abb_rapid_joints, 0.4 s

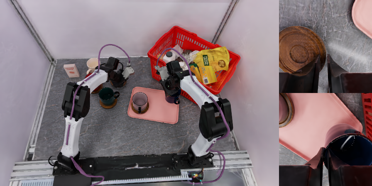R joints 14 97 75 -45 -7 -14, 352 -201 119, 33 21 -92, 50 -86 -2, 6. L joints -22 134 105 -34 19 40, 485 68 36, 30 -46 -83, -90 -41 -10, 12. Camera -138 -13 967, 51 -3 -86, -5 -100 1
T_ROB_R: MoveAbsJ [14.1,97.4,75.3,-45.0,-6.8,-14.2], vmax, fine, tool0;
T_ROB_R: g_MoveTo 5.7;
T_ROB_L: MoveAbsJ [-22.2,133.6,105.3,-33.9,18.7,39.8], vmax, fine, tool0;
T_ROB_L: g_MoveTo 12.4;

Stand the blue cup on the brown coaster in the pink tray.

T_ROB_R: MoveAbsJ [8.8,76.9,66.3,-53.8,-6.3,-12.7], vmax, fine, tool0;
T_ROB_R: g_MoveTo 0.0;
T_ROB_L: MoveAbsJ [-34.9,130.1,119.8,-39.8,12.1,29.2], vmax, fine, tool0;
T_ROB_L: g_MoveTo 0.0;
